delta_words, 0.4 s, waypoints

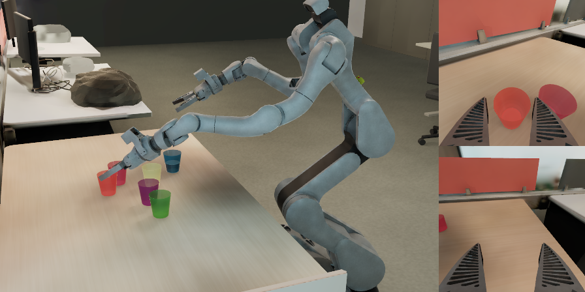R -205 674 2400, -87 47 -17, -19 0 98, 119. L -417 773 1827, -78 57 26, 32 -1 95, 94. Base. Camera 865, 0 34 94, 100 0 0

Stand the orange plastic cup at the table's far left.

R right 0 L left 10 down 18 away 7 tipaway 0 open 1
